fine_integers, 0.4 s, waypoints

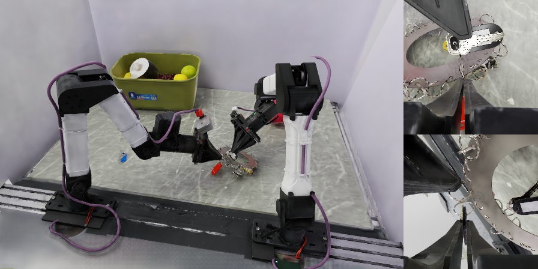R 235 -128 100, -45 69 -57, 19 -55 -81, 4. L 210 -80 88, 28 -94 -21, -96 -29 2, 2. Camera -452 -143 705, 77 14 -62, 17 -98 0
23506,-12835,10022,-21576,-4753,4116,379,21005,-8045,8845,16017,-11725,12819,229

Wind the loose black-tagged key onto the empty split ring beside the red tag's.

23476,-12845,10040,-21576,-4753,4119,0,20980,-8079,9071,15964,-11742,12818,0
